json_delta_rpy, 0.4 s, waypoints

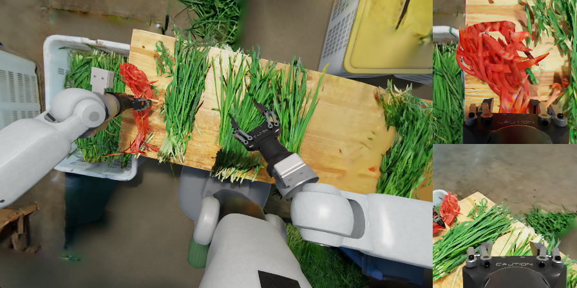R 365 115 223, 48 54 -69, 76 -65 2, 65. L 299 451 14, 15 -6 -99, 6 -100 7, 56. Camera 345 174 723, -18 -4 -98, 29 -96 -1

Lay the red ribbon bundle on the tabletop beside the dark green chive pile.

{"right": {"position": {"x": -0.4, "y": -0.1, "z": 0.4}, "rotation": {"roll": 0.0, "pitch": -0.1, "yaw": 0.1}, "grip": 0.65}, "left": {"rotation": {"roll": -0.1, "pitch": 0.0, "yaw": 0.0}, "grip": 0.74}}
